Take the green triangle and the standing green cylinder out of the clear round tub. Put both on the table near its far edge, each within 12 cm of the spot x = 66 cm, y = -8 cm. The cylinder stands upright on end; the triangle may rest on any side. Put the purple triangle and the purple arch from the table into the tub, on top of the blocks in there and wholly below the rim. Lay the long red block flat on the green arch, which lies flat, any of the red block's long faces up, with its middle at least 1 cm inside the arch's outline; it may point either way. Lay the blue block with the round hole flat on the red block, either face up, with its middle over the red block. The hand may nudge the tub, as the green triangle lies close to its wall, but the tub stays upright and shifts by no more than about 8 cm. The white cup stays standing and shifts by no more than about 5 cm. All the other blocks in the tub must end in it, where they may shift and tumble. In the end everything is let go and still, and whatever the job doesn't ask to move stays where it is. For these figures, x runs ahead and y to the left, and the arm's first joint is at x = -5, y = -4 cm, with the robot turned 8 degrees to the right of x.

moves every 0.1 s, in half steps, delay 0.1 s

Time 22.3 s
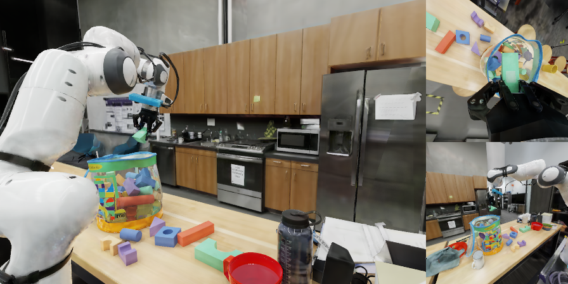C508 R423532514471595492405473518031e428477401

R594502489504518482490
R573502490502514486490
R578506490502516486490
R582512490503516484490
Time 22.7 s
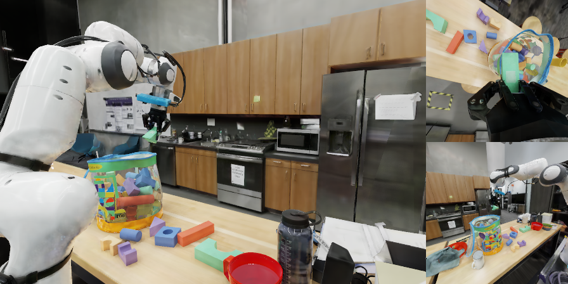C508 R435533513475597497406477524031e429475398

R593516490504518482490
R573514490502514486490
R574520488502516486490
R576526489503518484490
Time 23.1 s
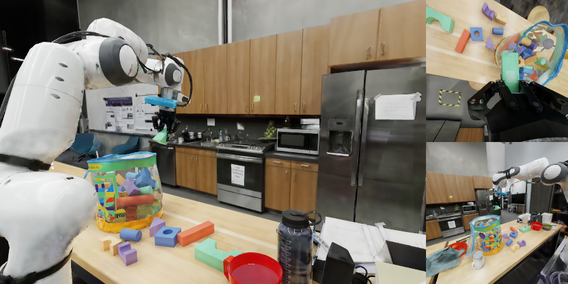C508 R447535513480598501407480530031e431473396

R587532490504520482490
R567526489502516486490
R565532488502516486490
R567540489502518486490
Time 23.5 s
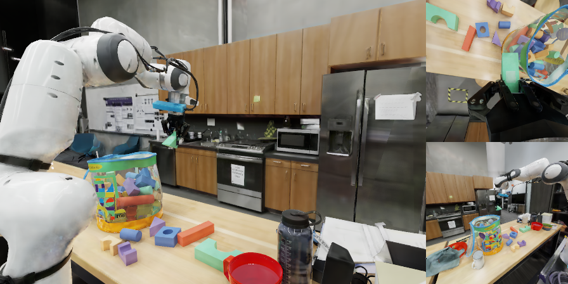C508 R458539512485599505408484536031e432472394

R576550489503520484490
R561538489500516485490
R559544488500516485490
R558548489502518486490
